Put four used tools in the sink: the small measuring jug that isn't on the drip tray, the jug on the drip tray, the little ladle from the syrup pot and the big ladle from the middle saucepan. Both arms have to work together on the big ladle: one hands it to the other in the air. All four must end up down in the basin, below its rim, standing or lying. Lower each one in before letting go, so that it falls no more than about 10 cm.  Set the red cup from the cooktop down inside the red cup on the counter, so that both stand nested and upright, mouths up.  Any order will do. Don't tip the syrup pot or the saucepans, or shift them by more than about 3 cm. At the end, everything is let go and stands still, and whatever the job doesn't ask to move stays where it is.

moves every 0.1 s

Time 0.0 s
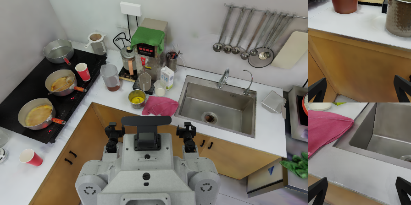C557 R555807404499540591600499501089e551790245 L432803405498537593600500502089e441791246

R497495505499494501460
R494492510497489501460 L499503499
R495485516496484500463 L499504498
R496479520497483500483 L500502499
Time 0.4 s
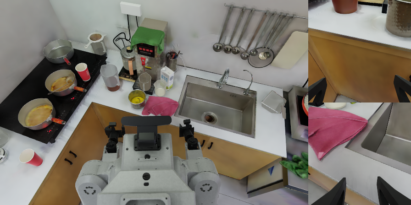C557 R551804407482545588598503518039e561792251 L431803405498537593600500502090e441791246

R495479520496482501500
R495481519496482501500
R495482520496482500500
R496483521496482500500
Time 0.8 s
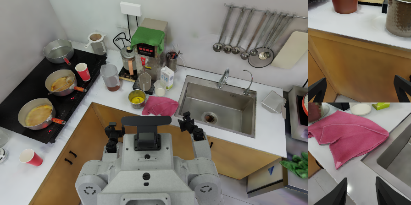C557 R547797413458548577590508544037e579793265 L431803405498537593600500502090e441791246

R494481525496483499500
R492480528496483499500
R490480531497485498500e545488559
R492481533497488497500e540485558
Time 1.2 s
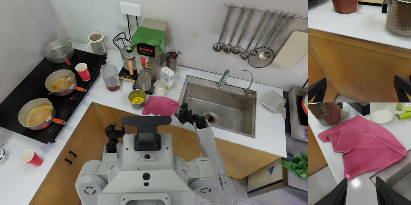C557 R540790421442552562577512563037e594790285 L431803405498537593600500502090e441791246

R494484530498490496500
R495485529498492497500
R494487527499495497500
R493489525499496497500
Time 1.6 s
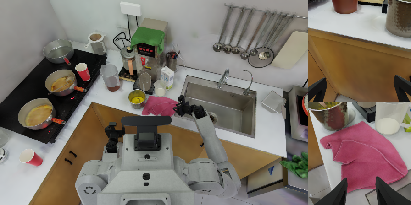C557 R537786430437556555571511570037e601786301 L431803405498537593600500502090e441791246

R492490524499496497500e514486537
R494491525499497496500e515484537
R497488526500498495500
R497488527500499495500
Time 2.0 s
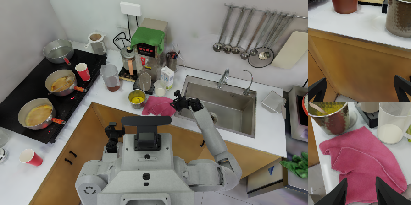C557 R531783439437559550567509574037e604782315 L431803405498537593600500502090e441791246

R493490526500499496500
R492491525500498496500
R493491526500499496500e504485533
R492490526500499496500e503484533
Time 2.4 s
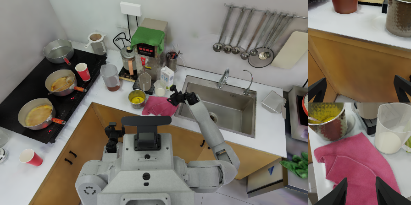C557 R526781447438563547564507576037e603778327 L431803405498537593600500502090e441791246

R494489526500499496500
R497489528500500495500
R493489527500500496500
R489490524500499497500e498484530
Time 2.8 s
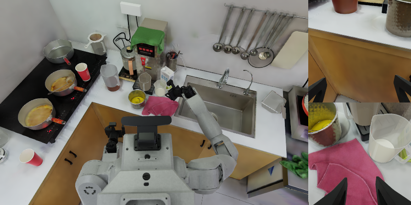C557 R524779455441566546564504577037e602774337 L431803405498537593600500502090e441791246

R494493516e503486520
R498492515501500498500
R503493517501501497500
R499495516500501497500
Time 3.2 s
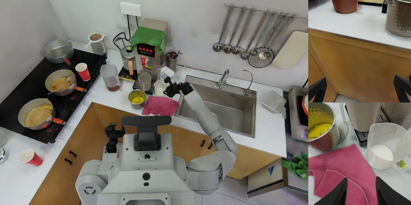C557 R520777461442568545563502578037e602769345 L431803405498537593600500502090e441791246

R498495512e503487514
R499494510500500498500
R502495510
R503495511
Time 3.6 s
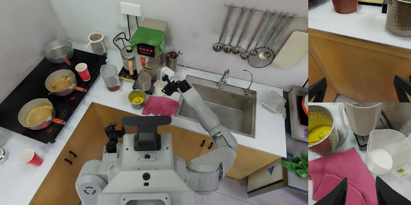C557 R518776464443569544562502578037e602766349 L431803405498537593600500502090e441791246

R501496510500500498500
R499498509e504487511
R499497508e506486510
R503495506
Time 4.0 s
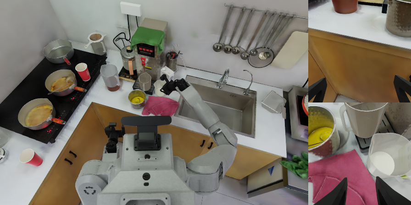C557 R515776465443570542561502579037e602763352 L431803405498537593600500502090e441791246

R509495507
R506498505
R503499503
R502500502
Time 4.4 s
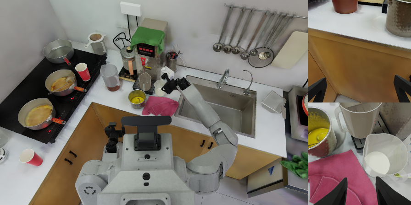C557 R517775466443570543562502578037e602762353 L431803405498537593600500502090e441791246

R502500501
hold
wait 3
R494507506
R488513512
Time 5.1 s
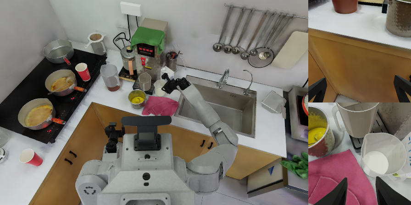C557 R517776467444570544562501578037e602762353 L431803405498537593600500502090e441791246

R483519517
R476519517e483497516
R478517515500499500500e486495516
R484511514
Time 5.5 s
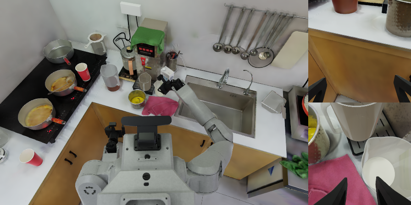C557 R510786473444571543562501578037e596762358 L431803405498537593600500502090e441791246

R492501511
R490504507
R490508506
R489511505e495497507
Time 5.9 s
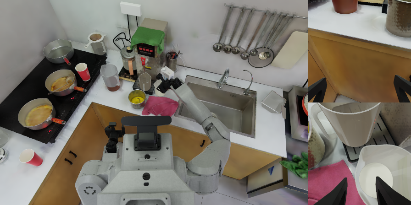C557 R508789477445571544562501578037e593762360 L431803405498537593600500502090e441791246

R491507503e499495506
R494501504
R496499506
R495503505
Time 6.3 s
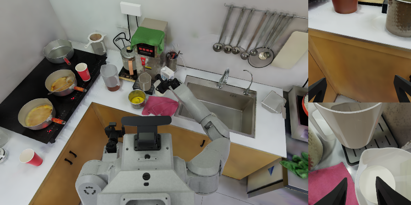C557 R506790478445571544562500578037e592760362 L431803405498537593600500502090e441791246

R492504503
R491505502e498495505
R493503502e501494505
R497498502501499501463
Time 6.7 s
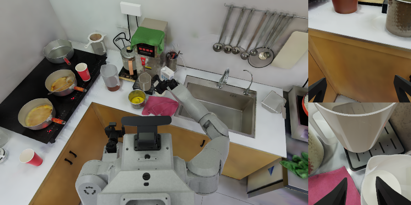C557 R503792479444570544562500579030e591759364 L431803405498537593600500502090e441791246

R501497502501500501463
R501500500500500500478
R500501499499500500491
R500501500499500500491
R499500500500500500491
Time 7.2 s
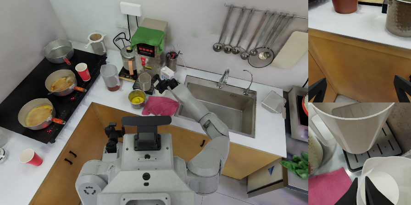C557 R503792479444570544562500579010e592759364 L431803405498537593600500502090e441791246

hold
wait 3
R501490490
R502480481
R506473474
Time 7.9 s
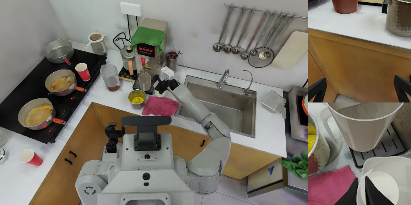C557 R503788474444570543562501579010e595759362 L431803405498537593600500502090e441791246

R513472475500501500491
R524478480500504500491e531491485
R530485484500505500491e532489484
R537492489500505499491
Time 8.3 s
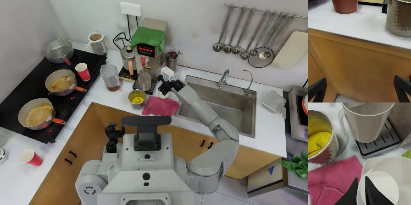C557 R511779467445570545565502576010e605757356 L431803405498537593600500502090e441791246

R540494495501507499491
R538499494500507500491
R535502492499505500491e527488483
R536504494499505499491e528483485
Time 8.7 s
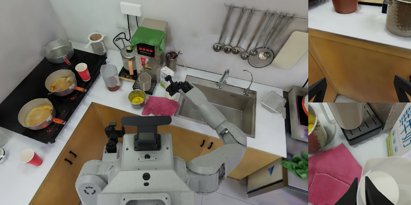C557 R523779465449571549571502570010e612756350 L431803405498537593600500502090e441791246

R541498500501506499491
R542493505503506500491
R537501502501505500491
R535509501499505499491e520483489
